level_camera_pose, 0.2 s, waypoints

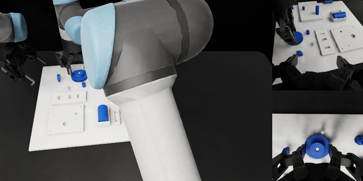R -203 661 773, 0 100 0, 99 0 13, 50. L -323 611 701, 70 71 -9, -13 0 -99, 85. Camera 697, 1 70 71, 100 -1 0
R449665443500600500599500513050 L419653425570571491487500401085

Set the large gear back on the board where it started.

R449665443500600500599500513010
